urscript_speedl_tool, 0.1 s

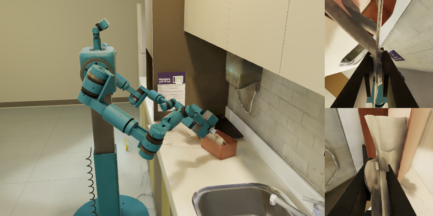R 297 728 1584, 53 65 54, -63 73 -26, 9. L 257 721 1657, 61 25 -75, 63 -73 27, 9. Camera 884, 0 34 94, 100 0 0

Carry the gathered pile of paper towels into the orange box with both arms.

speedl(in_tool([0.002, 0.024, 0.010, 0.00, 0.00, 0.00]), a=5) # right
rq_move(245) # right
speedl(in_tool([0.006, -0.017, 0.003, 0.00, 0.00, 0.00]), a=5) # left
rq_move(247) # left
